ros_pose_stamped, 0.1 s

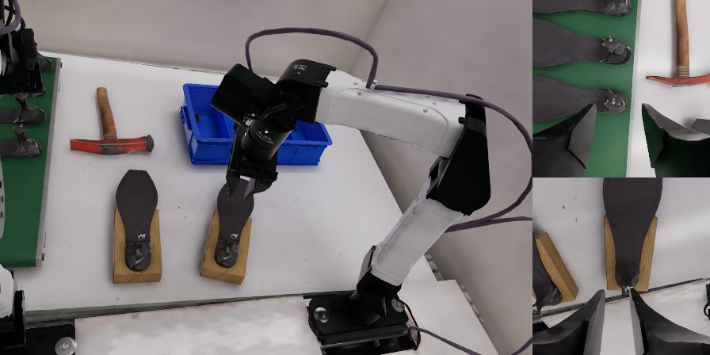R 195 -63 158, 29 -7 -95, -29 -96 -2, 25. L 389 302 185, 74 -6 -67, 6 -99 15, 46. Camera -267 192 715, 61 -39 -69, -25 -92 30
right_pose: {position: {x: 0.1955, y: -0.0634, z: 0.1579}, orientation: {x: 0.977, y: -0.148, z: 0.150, w: 0.012}}
right_gripper: {position: 0.0251}
left_pose: {position: {x: 0.3886, y: 0.3021, z: 0.1852}, orientation: {x: 0.913, y: 0.059, z: 0.400, w: 0.057}}
left_gripper: {position: 0.0458}

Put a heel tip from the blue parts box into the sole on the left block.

right_pose: {position: {x: 0.2330, y: -0.0653, z: 0.1640}, orientation: {x: 0.979, y: -0.082, z: 0.186, w: 0.014}}
right_gripper: {position: 0.0250}
left_pose: {position: {x: 0.3887, y: 0.3022, z: 0.1853}, orientation: {x: 0.913, y: 0.059, z: 0.400, w: 0.057}}
left_gripper: {position: 0.0460}
